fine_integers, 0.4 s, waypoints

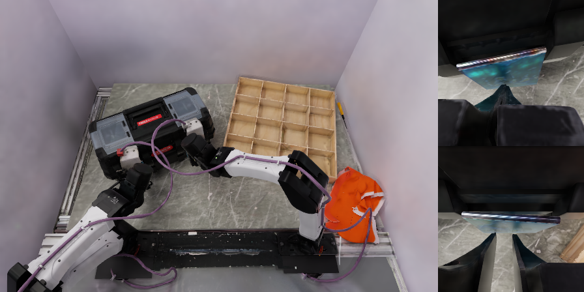R 311 88 102, 72 36 -59, 45 -89 0, 20. L 210 283 106, 79 25 -55, 28 -96 -4, 0. Camera -178 11 956, 52 -2 -86, -1 -100 1
31054,8782,10184,-25621,-6172,-12927,1965,20974,28317,10566,-26081,-3480,-13883,0

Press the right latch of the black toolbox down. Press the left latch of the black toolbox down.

31053,8780,10184,-25606,-6163,-12938,2026,21433,27664,10667,-26447,-3503,-14003,0
